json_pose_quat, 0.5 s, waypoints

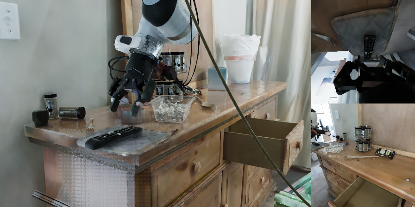R 418 452 373, -8 49 -87, -99 -15 0, 75. Camera -231 906 547, 74 -65 -19, -66 -75 0
{"arm": {"position": [0.418, 0.452, 0.373], "rotation": [0.167, -0.734, 0.629, 0.197], "gripper": 0.075}}

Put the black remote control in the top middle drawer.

{"arm": {"position": [0.411, 0.482, 0.311], "rotation": [0.167, -0.735, 0.626, 0.197]}}
